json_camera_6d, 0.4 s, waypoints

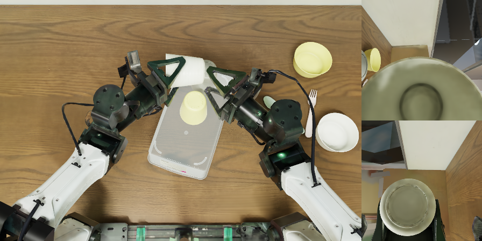R 68 -86 681, -74 -63 24, 3 33 94, 92. L -3 -112 677, 75 -62 23, 3 -32 -95, 74. Camera 889, 1 -32 -95
{"right": {"position": [0.068, -0.086, 0.681], "rotation": [0.677, -0.702, 0.222, 0.031, 0.329, 0.944], "gripper": 0.092}, "left": {"position": [-0.003, -0.112, 0.677], "rotation": [-0.659, -0.720, 0.218, 0.031, -0.316, -0.948], "gripper": 0.074}}

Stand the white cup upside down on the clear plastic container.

{"right": {"position": [0.047, -0.103, 0.682], "rotation": [0.672, -0.697, 0.251, 0.005, 0.343, 0.939], "gripper": 0.093}, "left": {"position": [-0.008, -0.110, 0.684], "rotation": [-0.678, -0.693, 0.246, 0.015, -0.347, -0.938], "gripper": 0.070}}
